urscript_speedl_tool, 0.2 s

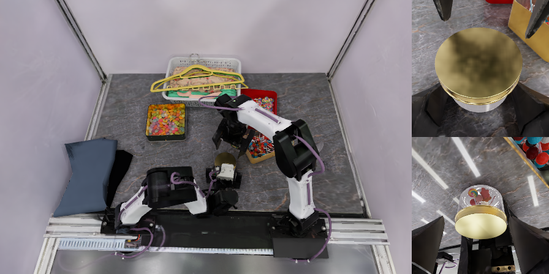R 53 907 462, -2 100 1, 89 2 -46, 85. L 36 966 405, 15 14 98, 99 1 -16, 80. Camera 989, -4 87 50, 100 4 0

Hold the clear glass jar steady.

speedl(in_tool([0.002, -0.001, 0.001, 0.01, 0.03, 0.01]), a=5) # right
rq_move(0) # right
speedl(in_tool([0.000, 0.000, 0.000, 0.00, 0.00, 0.00]), a=5) # left
rq_move(52) # left
